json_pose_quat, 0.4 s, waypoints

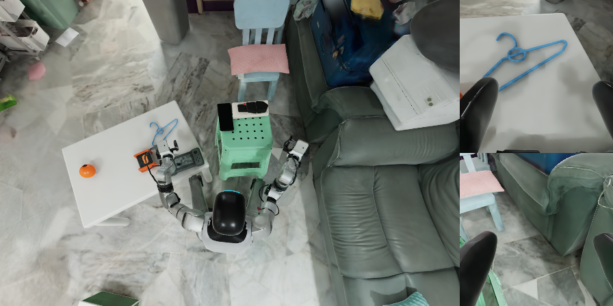R 411 -301 659, 89 -36 -28, -37 -93 1, 78. L 364 359 564, 82 35 -46, 39 -92 1, 77. Camera 1 0 1549, 34 3 -94, 11 -99 1
{"right": {"position": [0.411, -0.301, 0.659], "rotation": [0.117, 0.785, -0.149, 0.590], "gripper": 0.078}, "left": {"position": [0.364, 0.359, 0.564], "rotation": [0.101, -0.835, -0.174, -0.511], "gripper": 0.077}}

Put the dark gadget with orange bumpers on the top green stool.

{"right": {"rotation": [0.118, 0.785, -0.149, 0.590]}, "left": {"position": [0.269, 0.488, 0.528], "rotation": [0.141, -0.828, -0.241, -0.486], "gripper": 0.078}}
